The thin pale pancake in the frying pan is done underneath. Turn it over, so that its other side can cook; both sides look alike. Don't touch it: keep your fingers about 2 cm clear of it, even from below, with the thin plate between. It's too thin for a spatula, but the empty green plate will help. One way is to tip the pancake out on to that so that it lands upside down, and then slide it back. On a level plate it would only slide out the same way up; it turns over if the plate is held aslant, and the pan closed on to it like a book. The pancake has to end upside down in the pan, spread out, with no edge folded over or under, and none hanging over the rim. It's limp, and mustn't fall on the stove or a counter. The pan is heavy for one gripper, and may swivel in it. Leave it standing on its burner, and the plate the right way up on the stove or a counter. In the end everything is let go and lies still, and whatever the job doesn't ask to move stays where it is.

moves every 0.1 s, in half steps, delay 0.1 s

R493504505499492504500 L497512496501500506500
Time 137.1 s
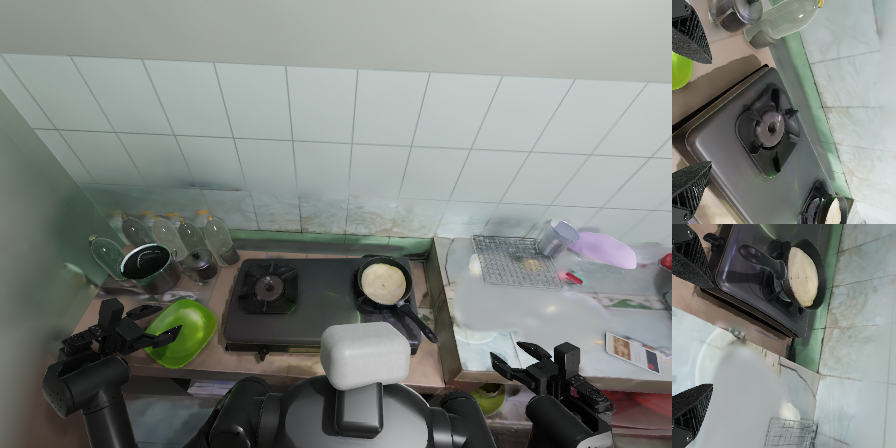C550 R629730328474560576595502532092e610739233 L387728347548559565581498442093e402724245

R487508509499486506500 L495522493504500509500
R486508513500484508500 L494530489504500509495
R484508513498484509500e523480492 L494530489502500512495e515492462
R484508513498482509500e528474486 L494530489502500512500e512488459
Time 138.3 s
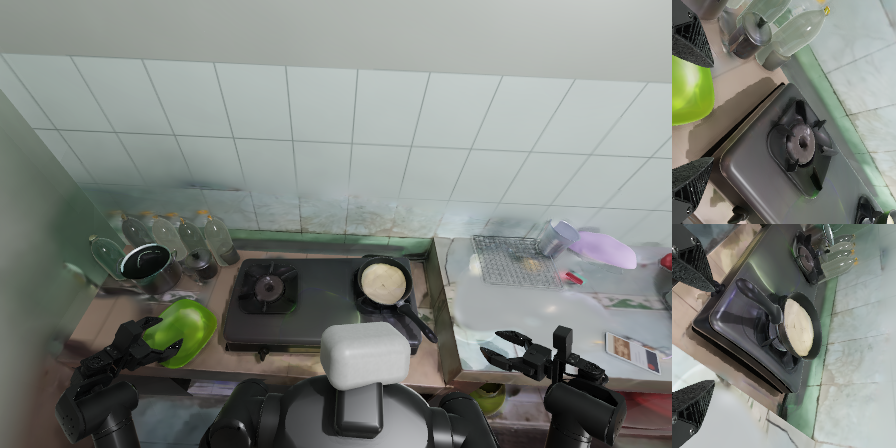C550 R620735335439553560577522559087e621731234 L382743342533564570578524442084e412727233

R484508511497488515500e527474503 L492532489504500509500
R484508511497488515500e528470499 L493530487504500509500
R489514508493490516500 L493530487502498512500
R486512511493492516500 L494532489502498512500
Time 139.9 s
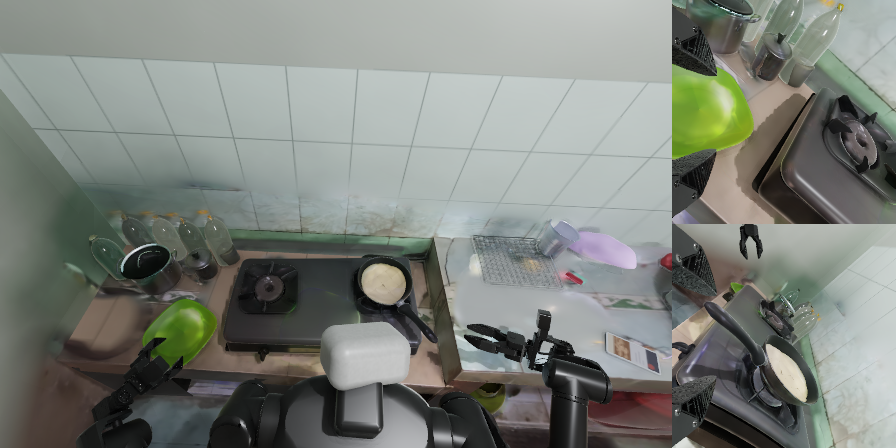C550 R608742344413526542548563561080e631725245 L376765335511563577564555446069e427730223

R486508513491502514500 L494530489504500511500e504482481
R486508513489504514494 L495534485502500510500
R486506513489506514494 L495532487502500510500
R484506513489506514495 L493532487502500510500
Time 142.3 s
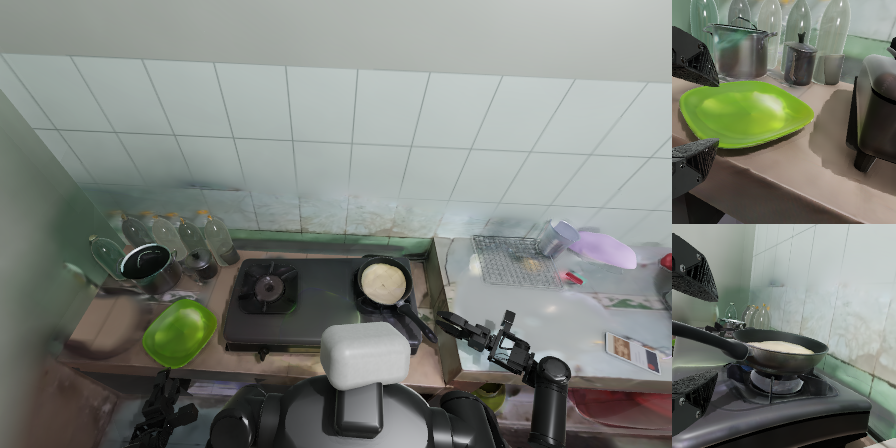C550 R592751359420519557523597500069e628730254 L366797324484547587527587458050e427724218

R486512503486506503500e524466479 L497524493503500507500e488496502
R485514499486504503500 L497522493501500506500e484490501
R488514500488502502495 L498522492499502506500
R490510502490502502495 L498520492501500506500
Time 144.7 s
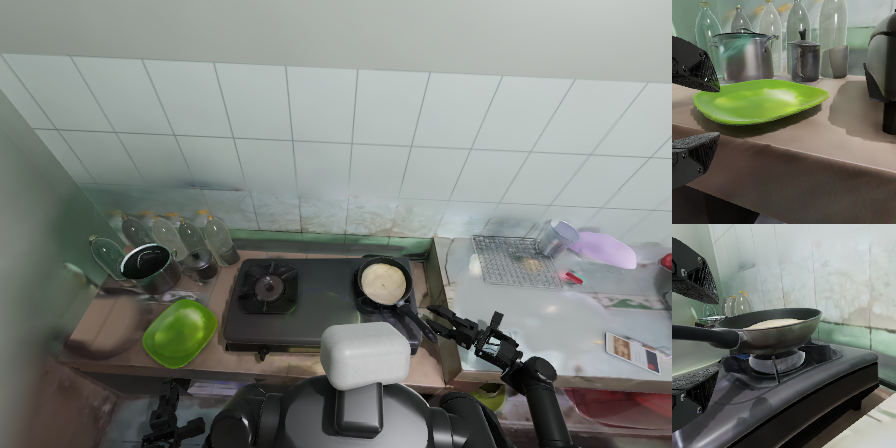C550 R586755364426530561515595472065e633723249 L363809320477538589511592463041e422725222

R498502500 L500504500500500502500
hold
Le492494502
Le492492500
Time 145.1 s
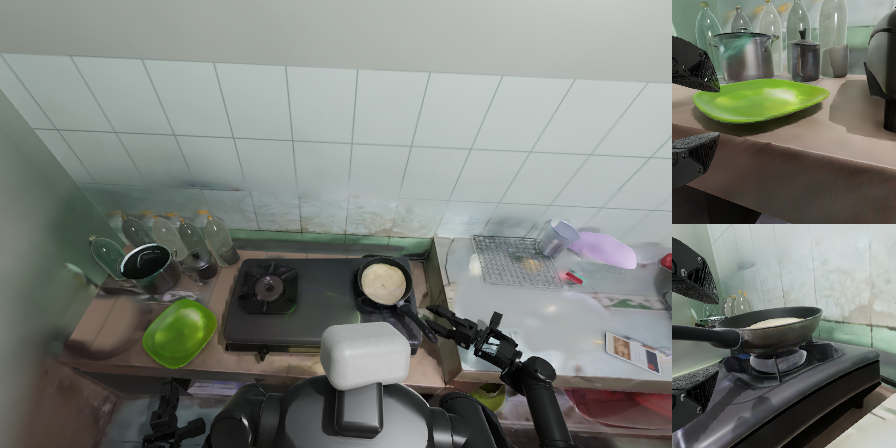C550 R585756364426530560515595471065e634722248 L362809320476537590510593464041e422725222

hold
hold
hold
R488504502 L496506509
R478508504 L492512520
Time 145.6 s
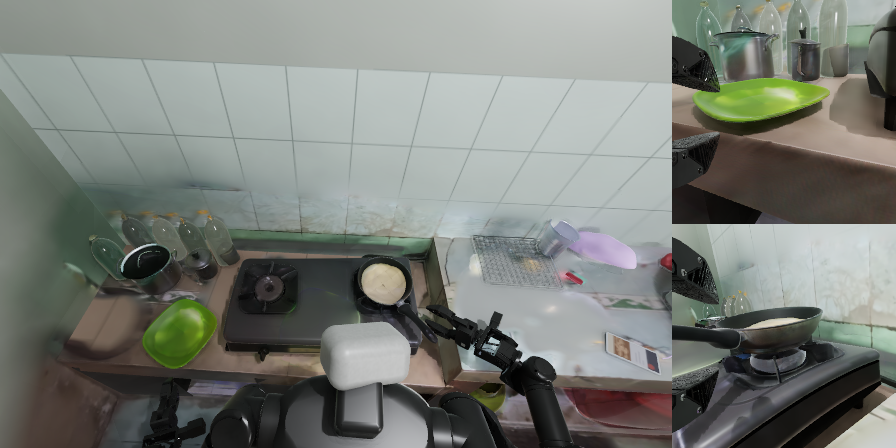C550 R585756364426530560515595471065e634722248 L363810320477538589510592463041e421725222

R480506502 L491510518
R482506501498500500492 L491510518500502500494
R478506504500502500492 L489514518500502500494
R473506505500500502493 L490514524500502500495
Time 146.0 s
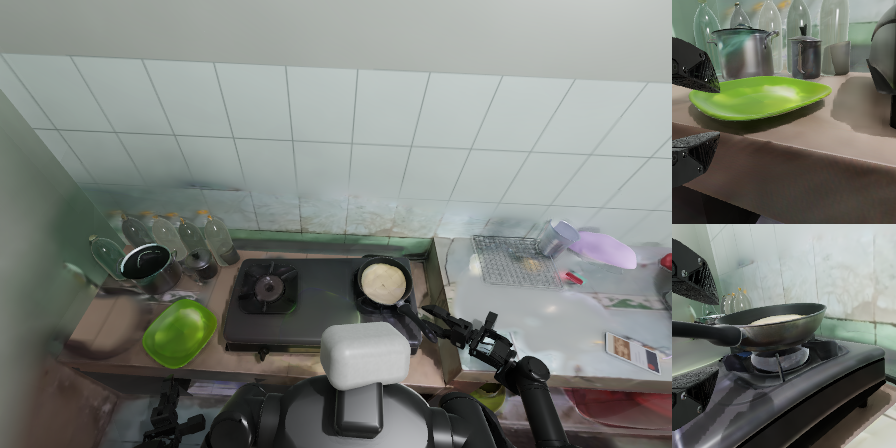C550 R581758365427531561515594471060e633724248 L361812324477538590510593463037e419727226

R470508504 L490516524
R480506504 L493512518
R478506504500500500495 L494512520
R479508506500500500495 L492514522
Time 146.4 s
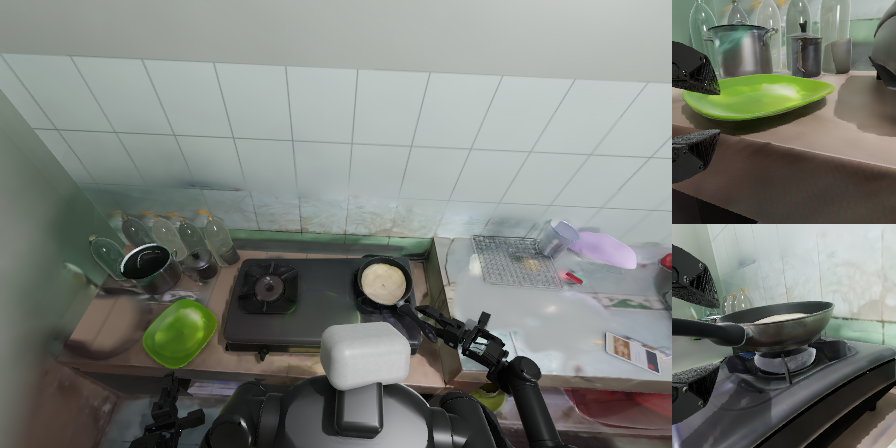C550 R577759366426530560515594471056e631726248 L359814328477538590510593463035e417729230

R472506503 L491514526
R473508505 L491514526
R480504504 L495510515
R484502503 L495508517500502500493
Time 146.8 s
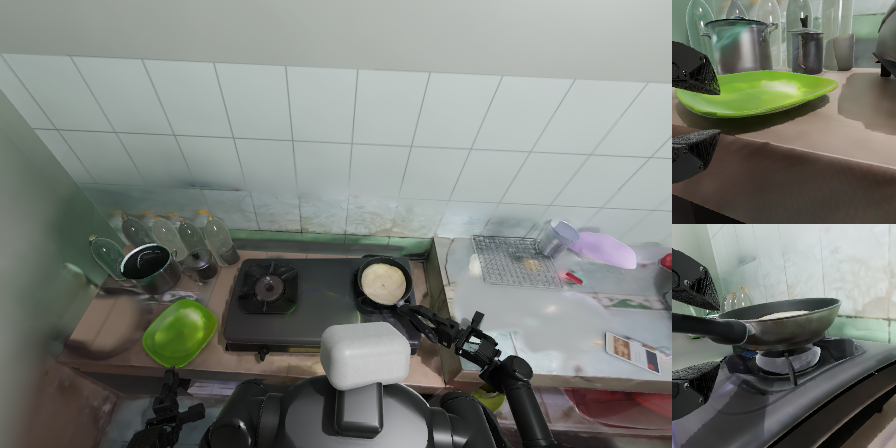C550 R571761366426530560515594470052e629728249 L357817333478538590510593463035e415732236

R482502503 L494512522500502500493
R476504503 L491510528500500500495
R480504502500500500495 L494510524
R484502503500500500495 L494510520
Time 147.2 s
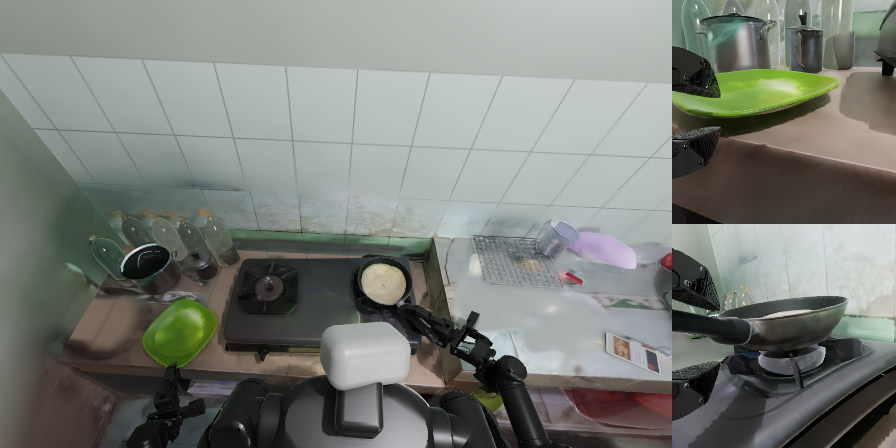C550 R568762367426531560515594470052e628730249 L357819337478538590510593463029e414733239

R490500502500500500460 L496506511500500500472
R496498501502500500460 L497502505500500500472
R498500500502500500460 L500502500500500500481
R500506500498500500474
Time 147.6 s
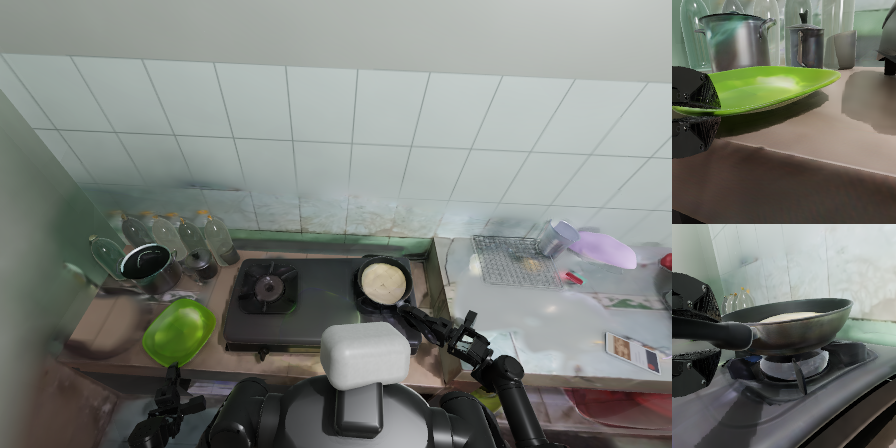C550 R567761367426529561515595472026e628730249 L356819339478538590510593464005e413734241

R502506500498500500474
R502506498498500498474
R502506498 L500490498
R500506498 L500478498
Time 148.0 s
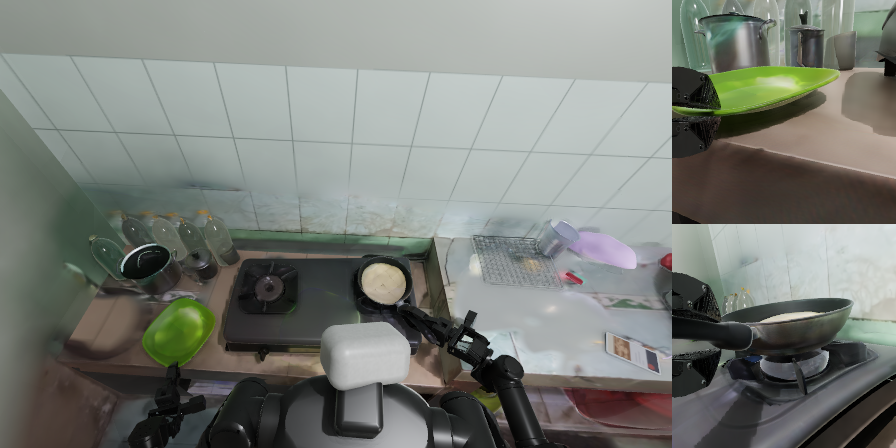C550 R567761368426530560514595471026e628731249 L356819339478538590510593464004e413734241

R502506500 L500470498
R502506500 L498470498
R500506498 L496468503
R500504500 L498470502
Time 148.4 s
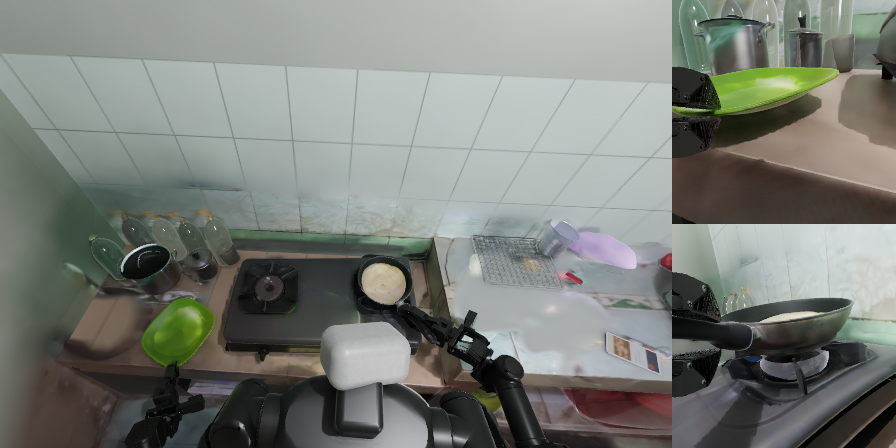C550 R567761368426530560514595471026e628731249 L356815338479539590510592462004e414731237

R500504500 L500472502
R500504500 L500474502
R500504500 L498476502
R500504500 L496476503
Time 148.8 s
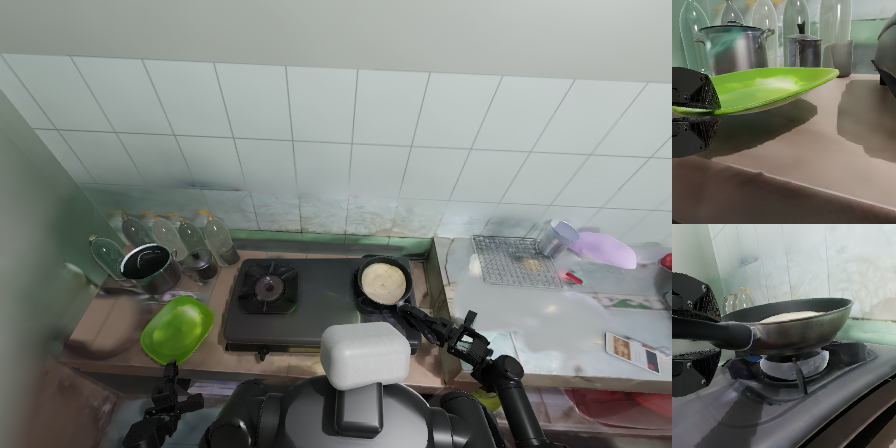C550 R567761368426530560514595471026e628731249 L357811339479539590510592462004e414730234

R500504500 L496478503
R500504500 L498480502
R500504500 L498482502
R500504500 L498482500
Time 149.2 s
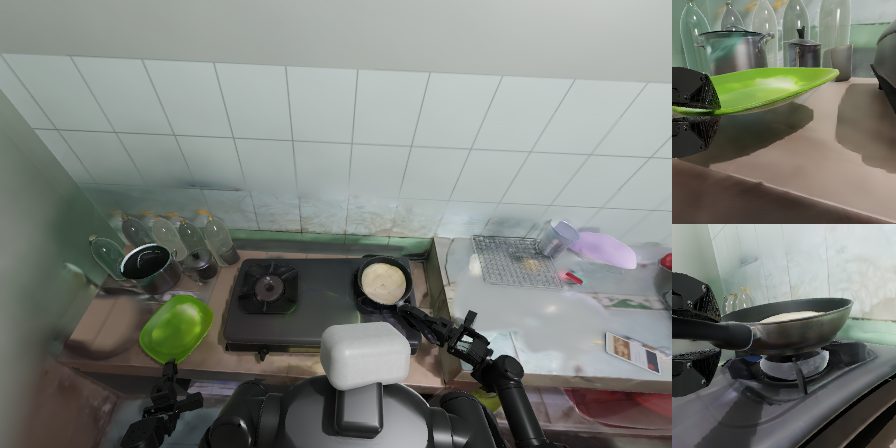C550 R567761368426530560514595471026e628731249 L357808339479539590510592462004e415729232

R500504500 L498484500
R500504500 L498486500
R500504500 L496486503
R500504500 L496486503
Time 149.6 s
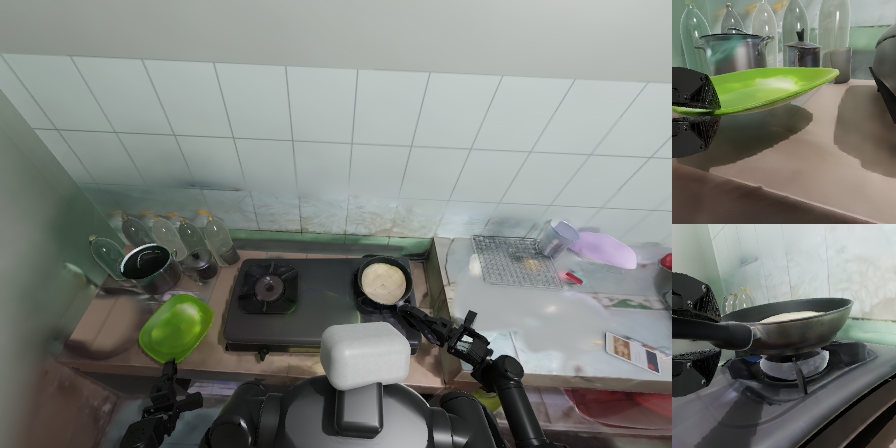C550 R567761368426530560514595471026e628731249 L358807339479539590510592462004e415728231

R500504500 L496486503
R500504500 L498488500
R500504500 L496488501
R500504500 L496488503
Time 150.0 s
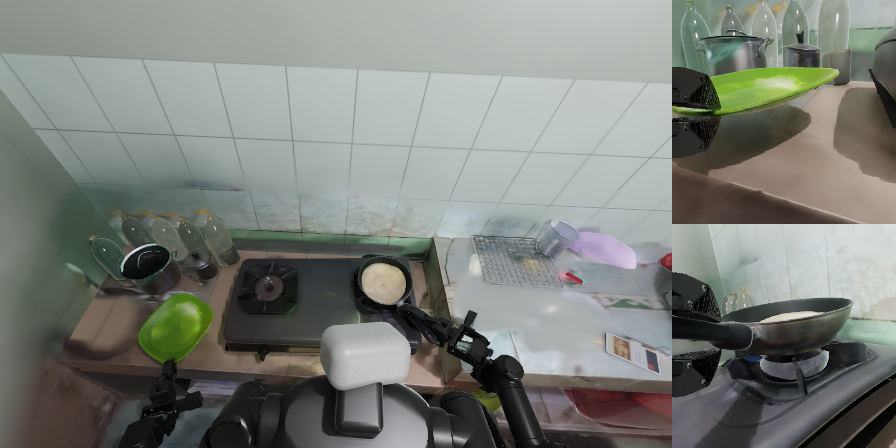C550 R567761368426530560514595471026e628731249 L358805339479539590510592462004e415728231

R500504500 L496486503
R500504500 L498488502
R500504500 L498488500
R500504500 L498488500
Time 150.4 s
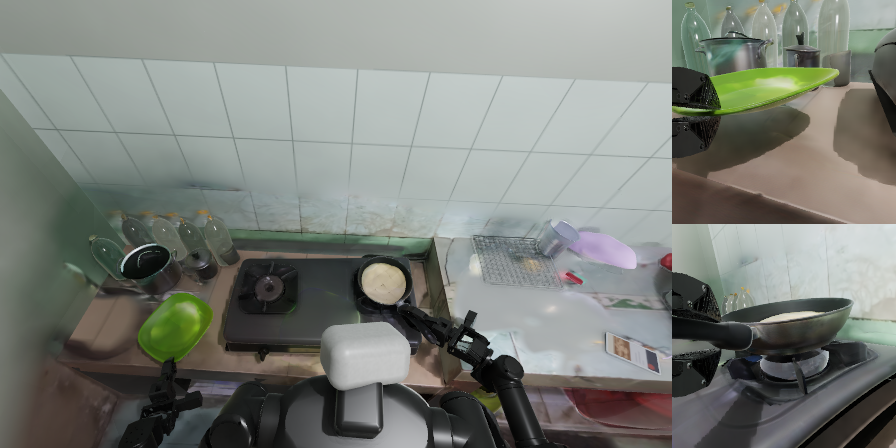C550 R567761368426530560514595471026e628731249 L358804339479539590510592462004e415727230

R500504500 L496488501
R500504500 L496488503
R500504500 L496488503
R500504500 L496490503
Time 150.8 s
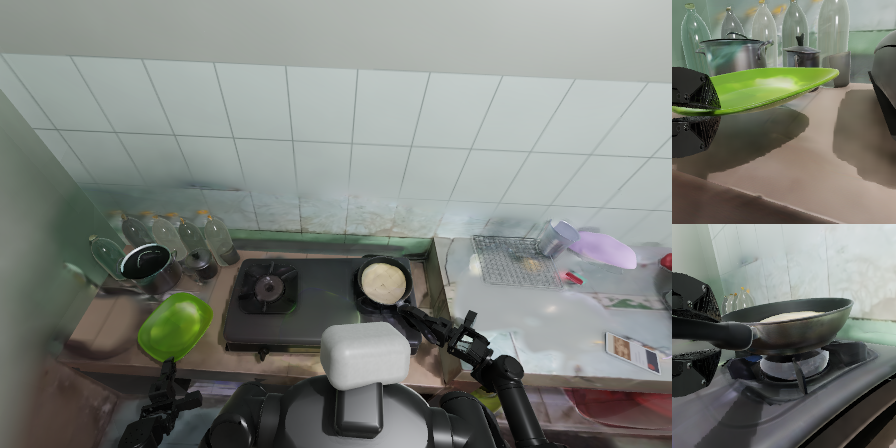C550 R567761368426530560514595471026e628731249 L358803339479539590510592463004e415727229

R500504500 L496492501
R500504500 L496492501
R500504500 L496492501
R500504500 L498496500
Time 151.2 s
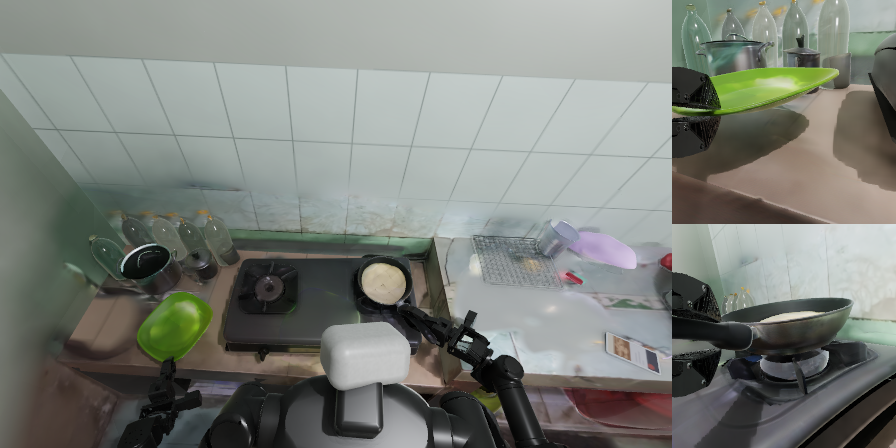C550 R567761368426530560514595471026e628731249 L358803339478538590510592463004e416727229

R500504500
R500504500
R500504500
R500504500
R500504500
R500504500
R500504500
R500504500
R500504500 L502488502
R500504500 L505476503
R500504500 L507470505
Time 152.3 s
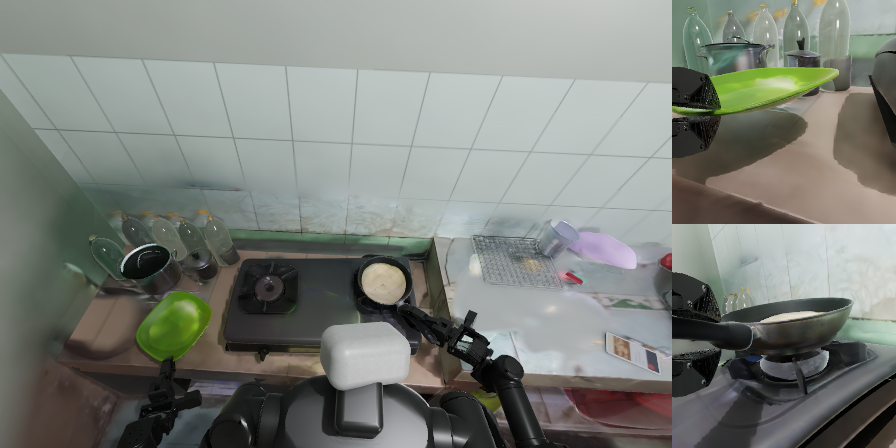C550 R567761368426530560514595471026e628731249 L358801339478538590510593463004e416726228

R500504500 L507472503
R500504500 L509474502
R500504500 L509474502
R500504500 L511472504
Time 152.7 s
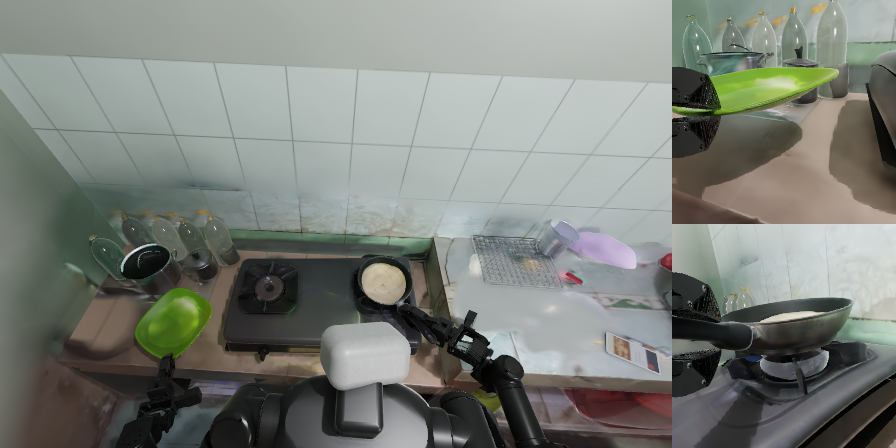C550 R567761368426530560514595471026e628731249 L359795340478538590510593463004e417724225

R500504500 L511472504
R500504500 L511472504
R500504500 L511474504
R500504500 L511472504
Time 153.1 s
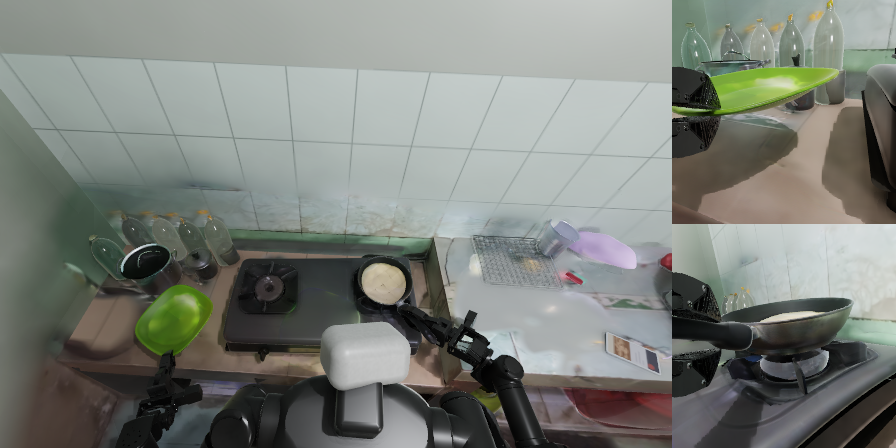C550 R567761368426530560514595471026e628731249 L361790341478538590510593463004e419723222

R500504500 L511476504
R500504500 L513478504
R500504500 L515478505
R500504500 L515476505
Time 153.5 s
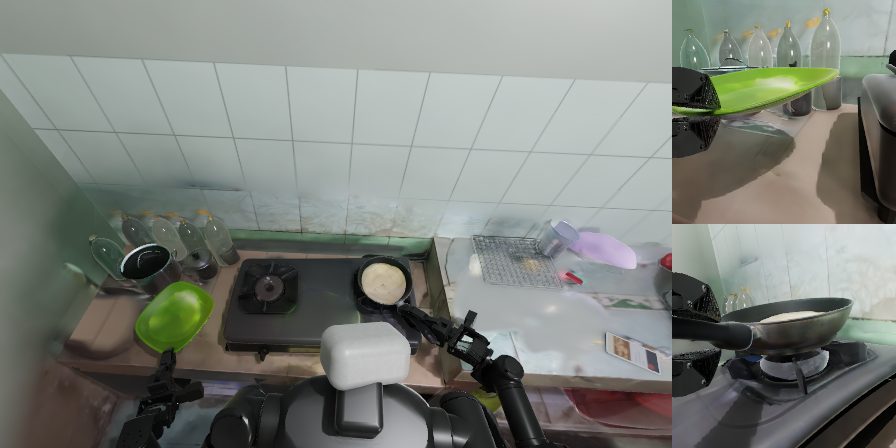C550 R567761368426530560514595471026e628731249 L364785342478538590510593463004e421721220

R500504500 L516474507
R502504500 L517476505e500482488
R500504500 L517476505e498480488
R500504500 L522478506
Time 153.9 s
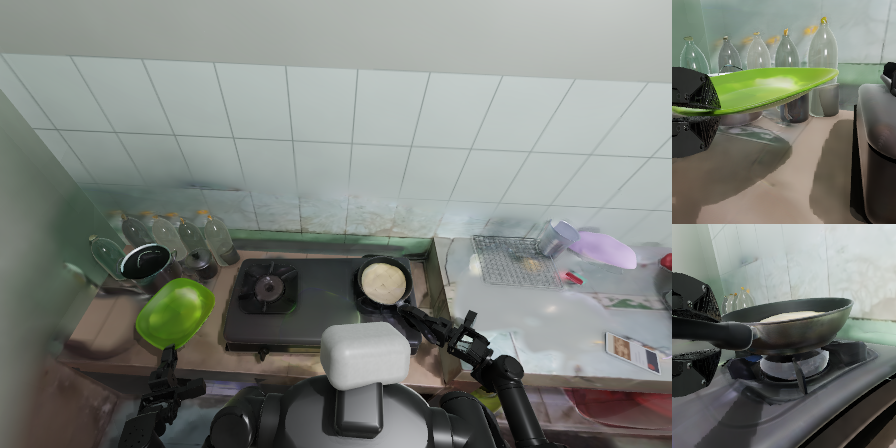C550 R567761368426530560514595471026e628731249 L367779342477538590510593464004e422719218

R500504500 L520480508
R500504500 L517480505498502500498
R500504500 L517482505
R500504500 L520480506498502502498
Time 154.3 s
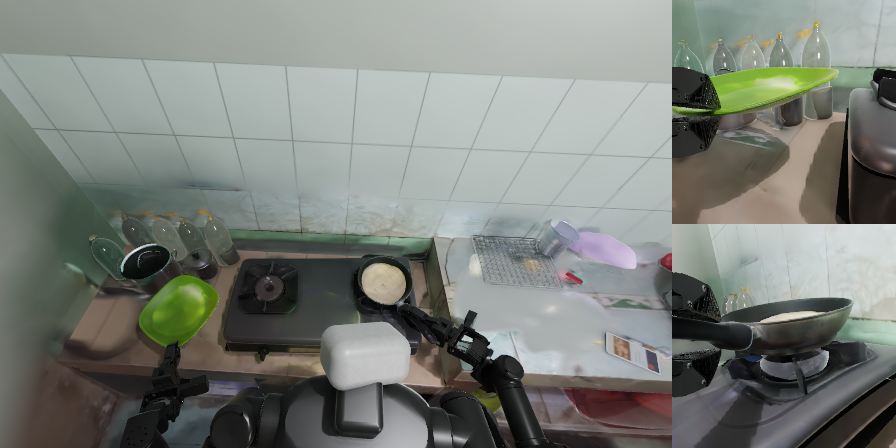C550 R567761368426530560514595471026e628731249 L370776344478538590509592463004e422717216

R500504500 L522480508e492478491
R500504500 L522478506498504500498e488474492
R500504500 L526482507498506500498
R500504500 L522480508
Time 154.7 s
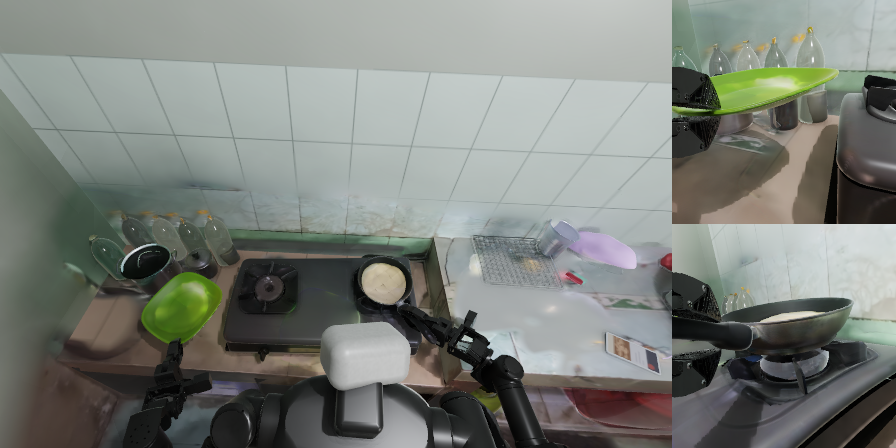C550 R567761368426530560514595471026e628731249 L374771345480539590508592462004e422714214

R500504500 L518482507
R500504500 L520484506496504503498e491480496
R500504500 L522484506496504503498e487474494
R500504500 L526482509496506501498
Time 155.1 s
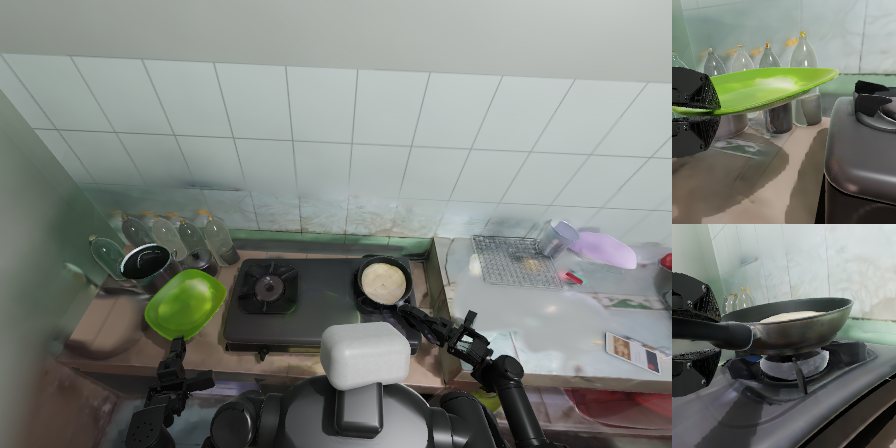C550 R567761368426530560514595471026e628731249 L378767346480540590506592461004e422712213

R500504500 L528484509496506501498
R500504500 L524480510496506503498
R500504500 L524480510496506503498
R502504500 L522482508496504503498
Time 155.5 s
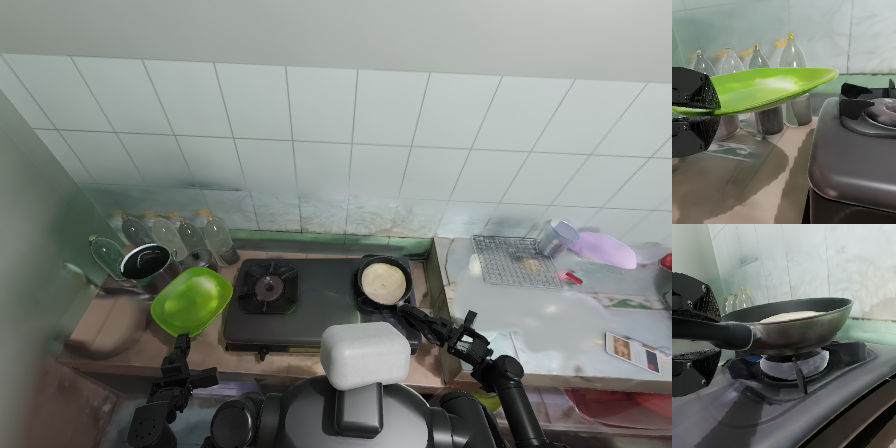C550 R567761368426530560514595471026e628731249 L382764348483542589504591459004e421709213

R500504500 L522484508498504502498
R500504500 L522484508498506502498e488480500
R500504500 L522486506496506503498e486478501
R500504500 L526484509494506503498
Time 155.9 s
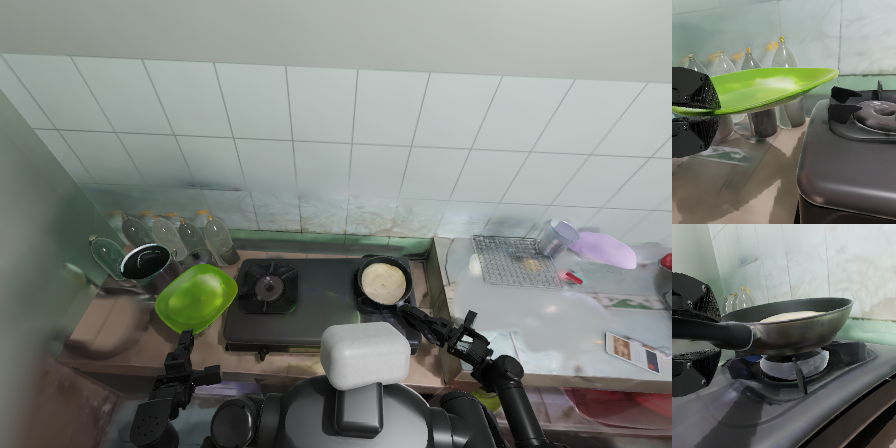C550 R567761368426530560514595471026e628731249 L387760349485543589501590457004e420707212

R500504500 L528484509496506503498
R500504500 L527482511496506503498
R500504500 L526486509496506503498
R500504500 L527484511496506503498
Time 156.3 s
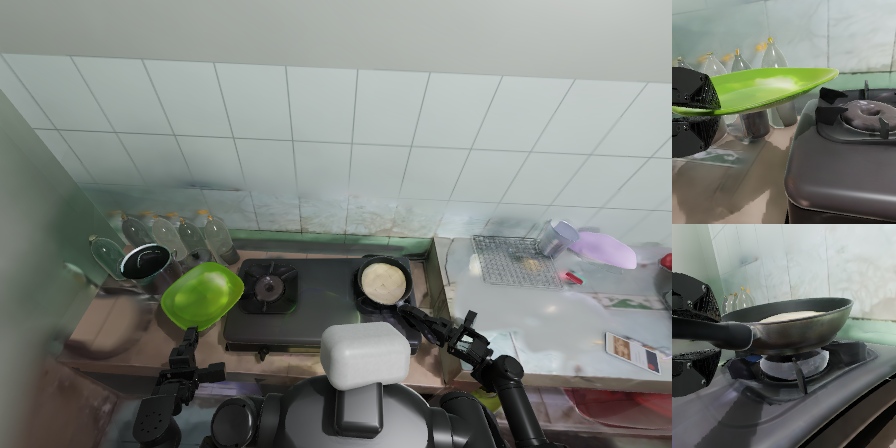C550 R567761368426530560514595471026e628731249 L392757351488545588498589454004e419705212

R500504500 L522488508496506503498
R500504500 L522486508496506503498
R500504500 L526486507496506503498
R500504500 L529484511496508503498
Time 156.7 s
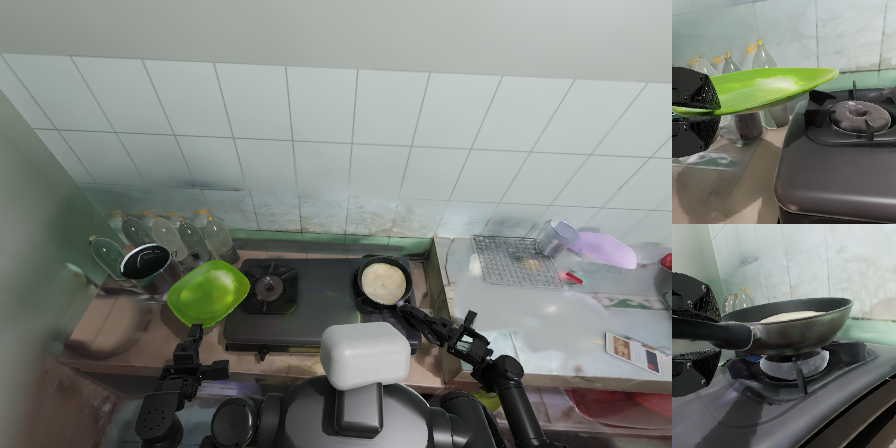C550 R567761368426530560514595471026e628731249 L396755352490547588496588452004e418704212

R500504500 L529486511494508503498e485488507
R500504500 L526486509494508503498
R500504500 L528486509496508503498
R502504500 L526486509496506503498
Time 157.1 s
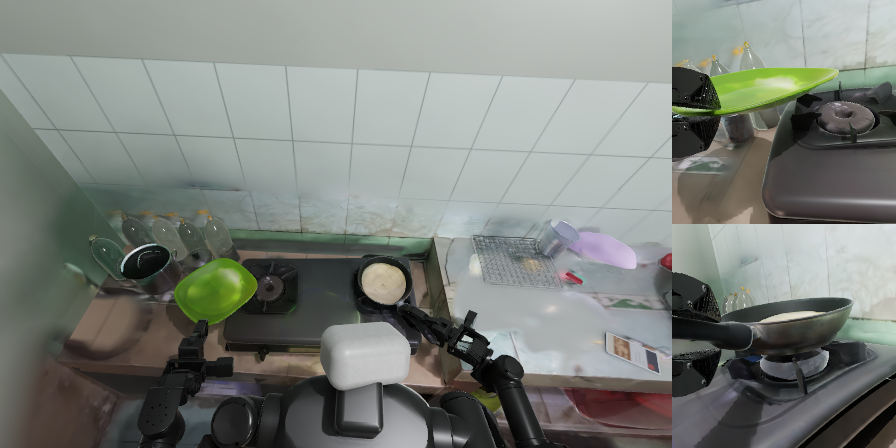C550 R567761368426530560514595471026e628731249 L401752354493550587492586450004e416702213

R502504500 L524488510496506503498
R500504500 L526488509496506503498
R500504500 L526488509496506503498
R500504500 L528486509496508503498
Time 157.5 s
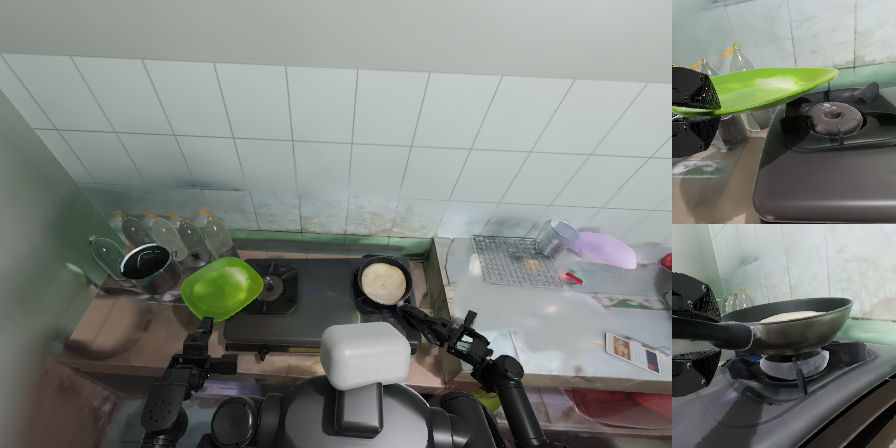C550 R567761368426530560514595471026e628731249 L406749355496552585489585448004e414701214

R500504500 L528486509494508503498
R500504500 L528488509494508503498
R500504500 L529486511496508503498
R502504500 L527488511496508503498
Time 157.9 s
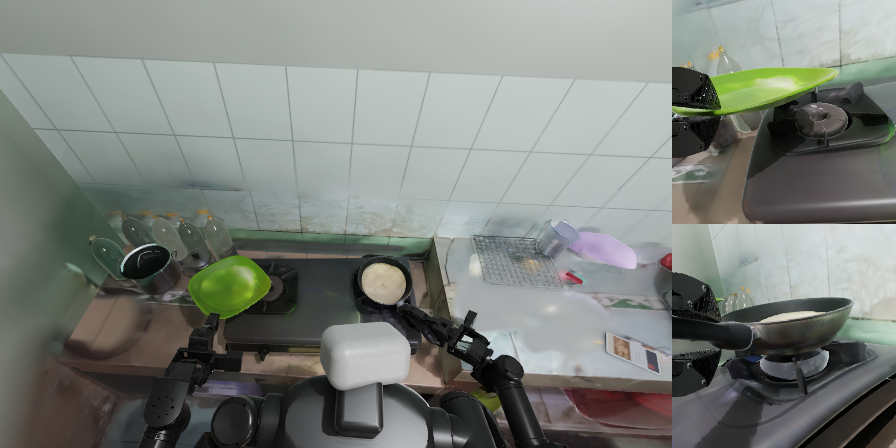C550 R567761368426530560514595471026e628731249 L411747357498555584485583446004e411701216

R502504500 L524488510496506503498
R500504500 L524488510496506503498e492514512
L528488509496508503498e492516514
R500502500 L531486512497508505498
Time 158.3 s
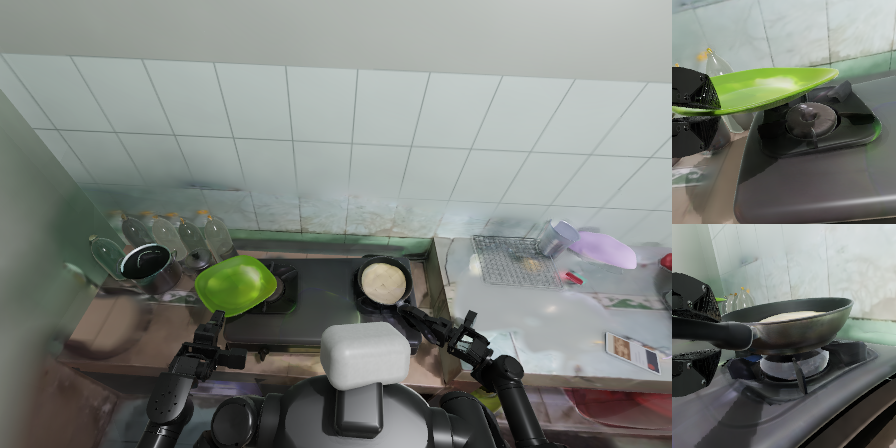C550 R567761368426530560514595471026e628731249 L416745358501557582481580444004e409701219

L531486512497508505498
L531486510496508503498
R502502500 L528488509496508503498
R502500500 L527486511496508503498
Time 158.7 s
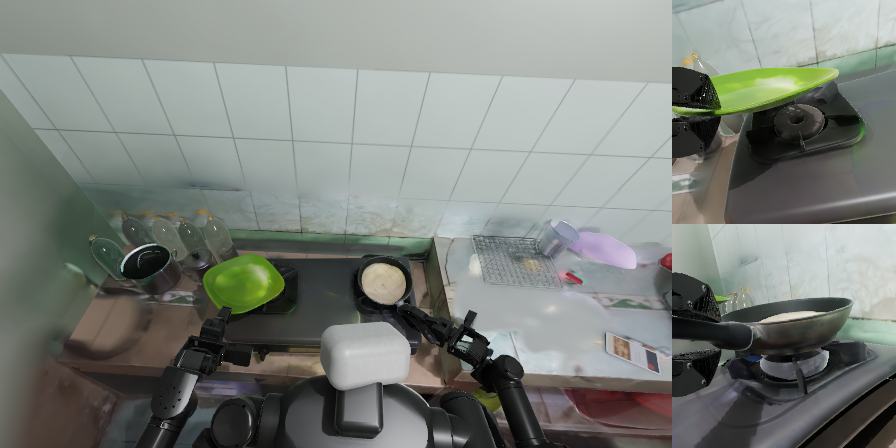C550 R567761368426530560514595471026e628730249 L421743360504560580477579443004e406702222

L522490508496506503498
R500496500 L522490510497506505498e490518520
R500490500 L524490510497508505498e488520523
R500486500 L531486512498508502498
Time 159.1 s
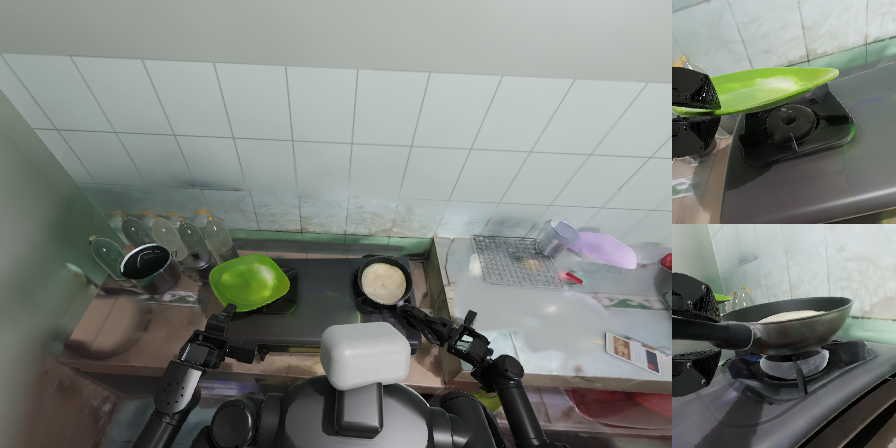C550 R567761367426531560515594470026e628730249 L426741361506562578472576441004e402704226

R500482500 L531490510496508503498
R498478502 L532490510494508503498
R498476502 L526492509494508503498
R498472511507502503490 L526490509496508503498
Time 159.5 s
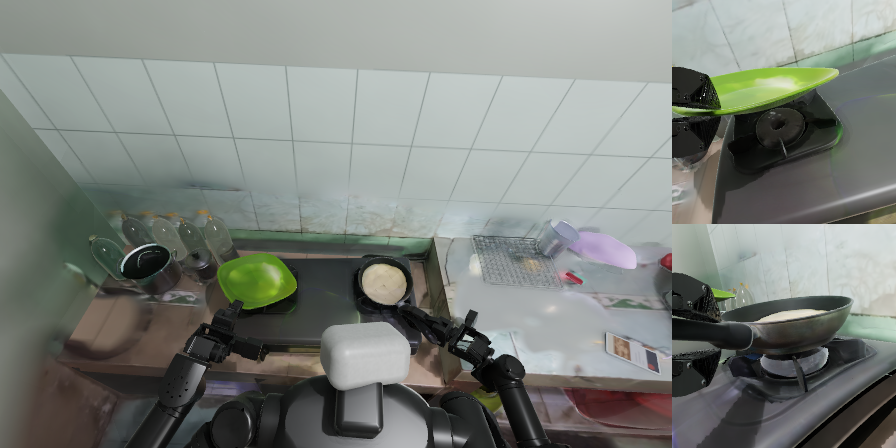C550 R567760367427533560516594469026e628730249 L431739363508565576468574440004e399705231

R497470517507504503490 L526490509496508503498e484512532
R496466521508506500490 L531488510496510503498e483512536
R494462522508504500490 L531490512496510503498
R494458522509504502490 L529492511495508505498
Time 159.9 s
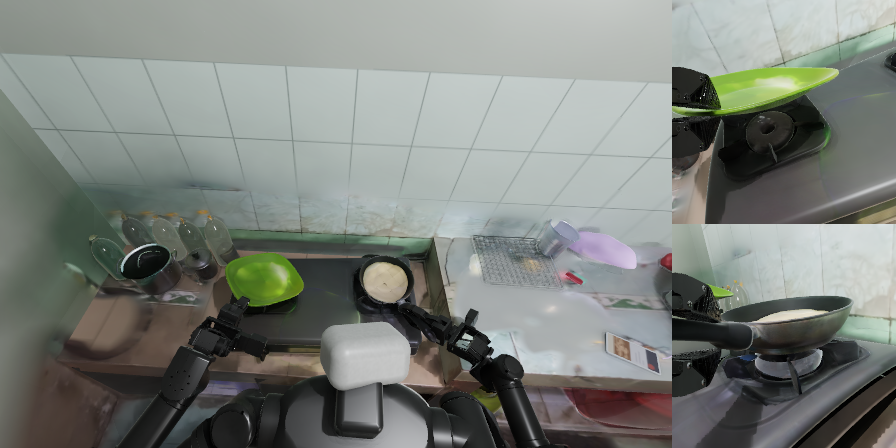C550 R568760369430534562518593469026e628730248 L436737364511567573464571440004e396706238

R494456524509504504490 L530492508495508505498
R492456522509504504490 L532490508496510503498
R492458524511504502490 L528492509496508503498
R491456526511504502490 L527492511495508505498
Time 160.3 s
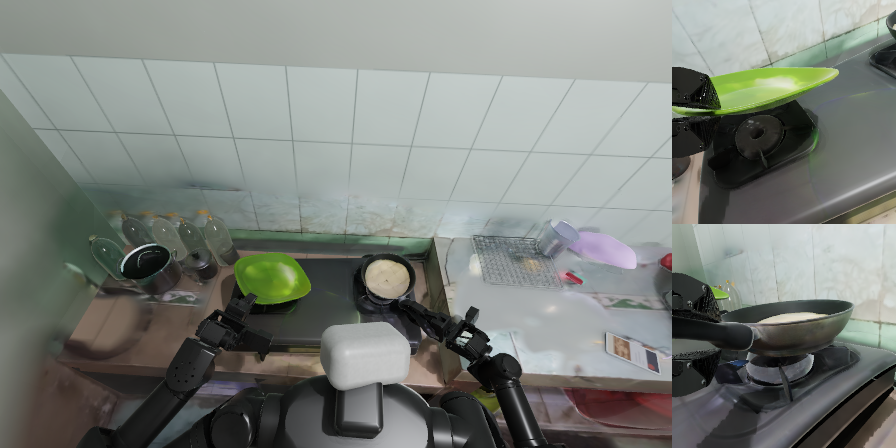C550 R568759372433536565519593469026e627731249 L442736366513570570459568440004e391704247

R491452528511504502490 L531492510495510505498e483500550
R489452529513504502490 L531492510494510503498e485500550
R489452529513504504490 L527492511494508503498
R489454527511504504490 L527492511495508505498
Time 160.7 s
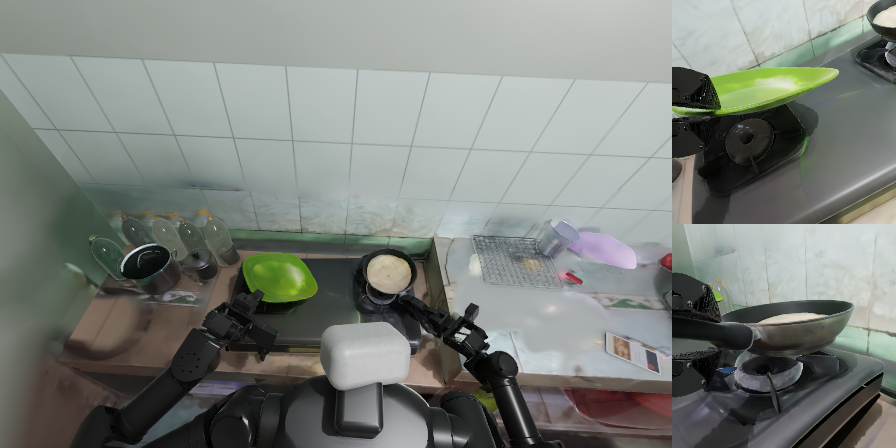C550 R568757377437536569520593470026e626733250 L448734368516573566453565439004e388703256

R489454529511504502490 L526492509495508505498
R488454525513504502490 L522494508496506503498
R486454523513502502490 L522494510496506503498
R483456520512502500490 L526494509495508505498
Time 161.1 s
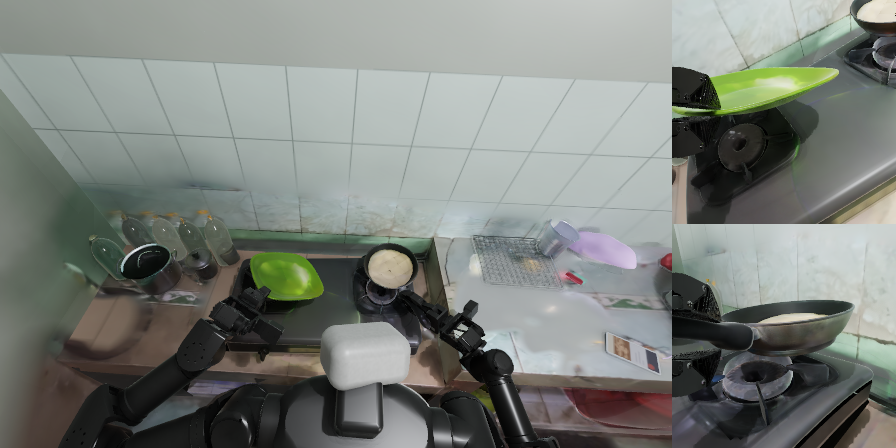C550 R568755380440536572522593472026e624734251 L453733369518576563450562440004e385699265

R484454521514500499490 L527494511495510505498
R481454520514500499490 L527494511495508505498
R484454521514500499490 L525492512495508505498
R484454521514502499490 L527492511495510505498
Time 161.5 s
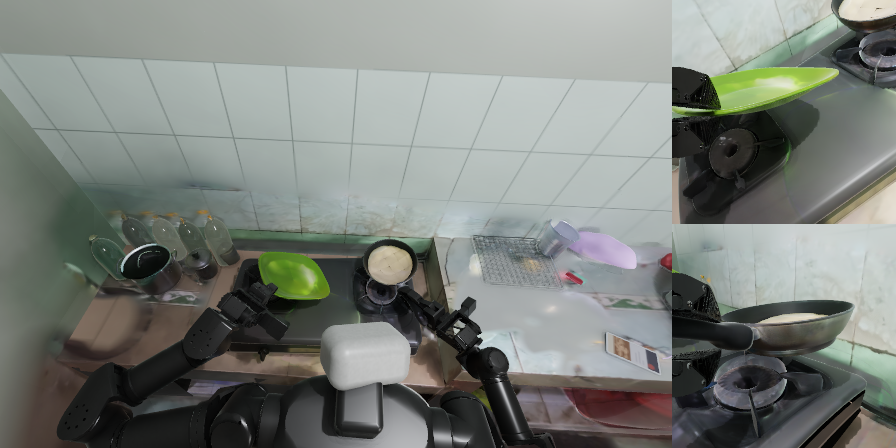C550 R566754383443536574526593475026e623736253 L459731371519579559444558441004e384693275

R484456521514502499490 L525494512495508505498
R485458515513500502490 L516494509499504504498
R482458512512498500490 L516494509499506504498
R480458514513498495490 L522496510494508503498
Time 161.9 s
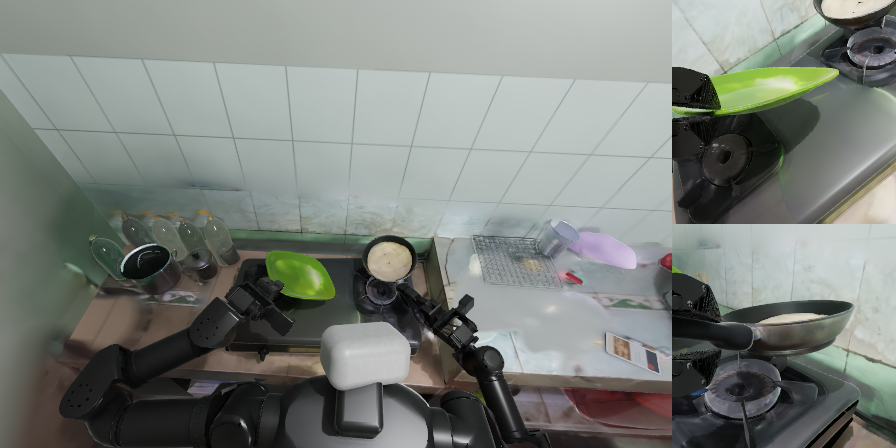C550 R565753385445536576529593477026e622737254 L463731372520581555440555442004e384687283

R477456517515498495490 L527494513495508505498
R476456515516498497490 L525492513497508505498
R476458515516498497490 L527492513497508505498
R476458515516498497490 L525492513495508505498
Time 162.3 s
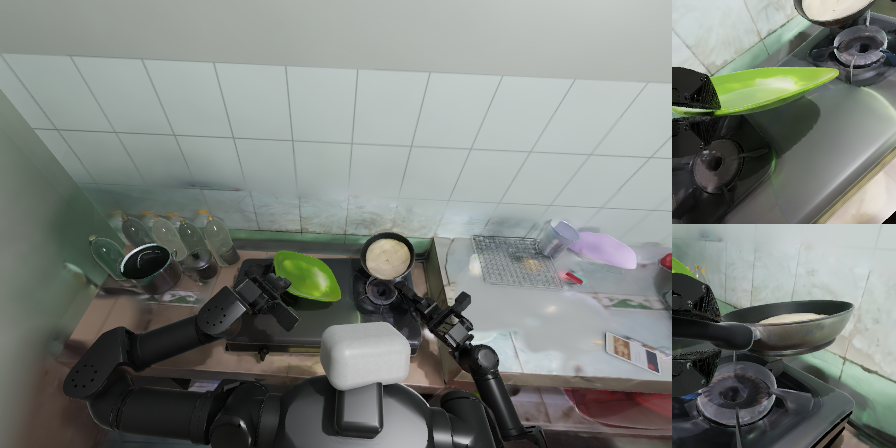C550 R563752387448536577536591482026e621738255 L469730374521584551436551443004e385680291

R478456514516498497490 L523490512497508505498
R478454514516498497490 L523490514497508505498
R478456514514498497490 L525492512497508505498
R478456512514498497490 L523492514497508505498
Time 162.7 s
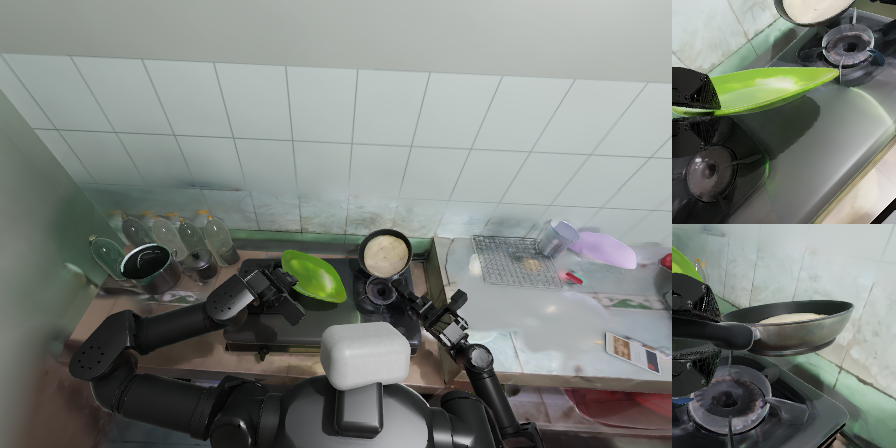C550 R560751389450536579542590486026e620739257 L474729375522586546431547445004e388673298

R480458512514498497490 L520494510497508505498
R482458512514498497490 L518494511496506503498
R482460512512498500490 L518494509496506503498
R484460511512498500490 L516494509498504502498
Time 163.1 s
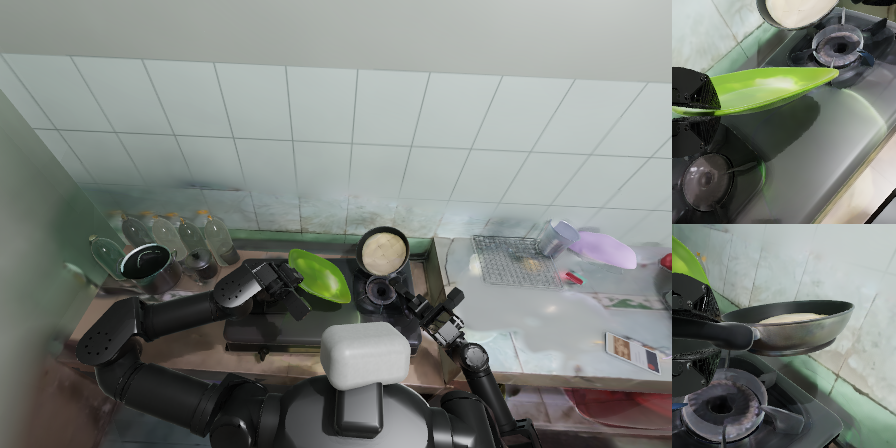C550 R558750390451536580546588489026e620740258 L478728377522587543428545446004e390669302

R484460511512498500490 L514496509498504502498
R486460511512498500490 L512498508498504502498
R485460509511498502490 L509496506498504502498
R487460509511498502490 L509498504
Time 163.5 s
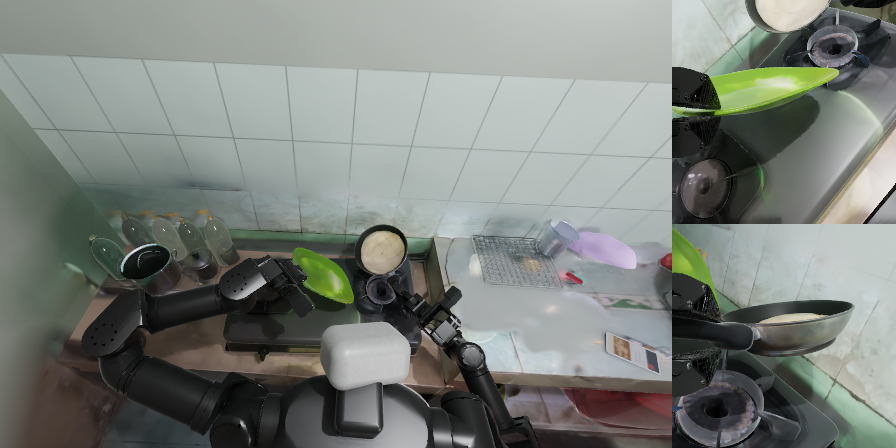C550 R557749391452535581549587491026e619740259 L481727378523588541426543448004e392666306

R487460509511498502490 L507498505498502502498
R488460511511498502490 L507498505
R487462509511498502490 L507496507498504502498
R487462509511498502490 L507498505
